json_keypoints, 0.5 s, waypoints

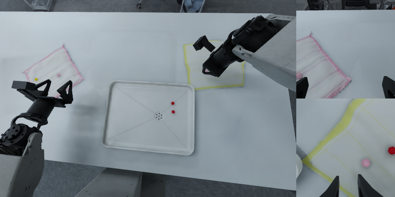R 550 -336 74, 6 12 -99, 79 -62 -2, 23. L 441 248 125, 93 0 -37, -1 -100 -2, 89. Camera 323 -145 541, 19 8 -98, 8 -99 -7
{"right": {"points": [542.5, -350.3, 193.0, 533.1, -322.5, 74.6, 567.2, -349.3, 73.6]}, "left": {"points": [329.2, 247.5, 169.9, 440.3, 193.1, 124.4, 440.9, 302.3, 126.5]}}

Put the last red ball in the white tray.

{"right": {"points": [604.4, -377.0, 187.2, 595.7, -353.9, 67.8, 629.2, -380.3, 67.9]}, "left": {"points": [329.7, 246.4, 172.1, 440.9, 192.0, 126.6, 441.5, 301.3, 128.7]}}
